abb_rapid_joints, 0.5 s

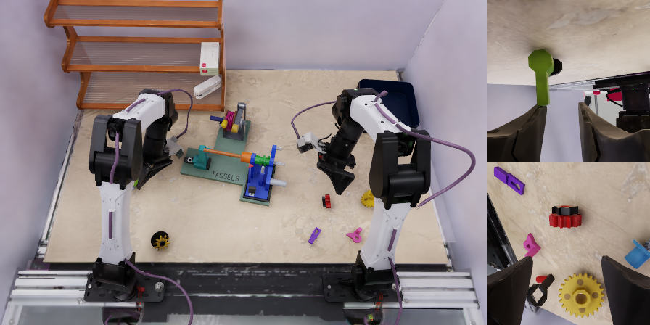R joints 5 117 89 -87 -19 -77, 272 -258 80, -43 29 -86, 86 -15 -48, 69. L joints -10 134 101 -91 -13 24, 288 309 52, -50 31 -81, -60 -80 7, 34. Camera -154 12 966, 48 -1 -88, 0 -100 1
T_ROB_R: MoveAbsJ [4.7,116.6,89.3,-87.1,-19.0,-76.6], vmax, fine, tool0;
T_ROB_R: g_MoveTo 69.4;
T_ROB_L: MoveAbsJ [-9.5,133.5,100.7,-90.8,-12.8,24.5], vmax, fine, tool0;
T_ROB_L: g_MoveTo 33.5;

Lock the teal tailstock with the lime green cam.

T_ROB_R: g_MoveTo 70.1;
T_ROB_L: MoveAbsJ [-9.3,133.2,100.6,-84.0,-13.0,24.7], vmax, fine, tool0;
T_ROB_L: g_MoveTo 32.6;
